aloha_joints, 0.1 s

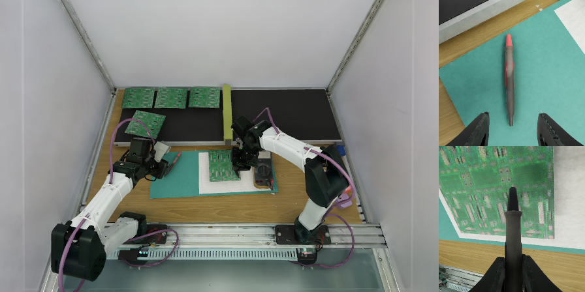R joints 37 99 73 -57 -19 44, 234 -59 100, -11 32 -94, -11 -95 -31, 12. L joints -10 58 35 -34 9 14, 252 231 106, 51 -25 -82, -45 -89 -1, 34. Camera -164 7 950, 51 0 -86, 0 -100 0
[-0.179, 1.004, 0.605, -0.587, 0.152, 0.241, 0.38, 0.650, 1.735, 1.278, -0.998, -0.326, 0.763, 0.14]

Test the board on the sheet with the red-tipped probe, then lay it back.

[-0.164, 0.994, 0.585, -0.580, 0.171, 0.255, 0.39, 0.650, 1.735, 1.278, -0.998, -0.326, 0.763, 0.00]
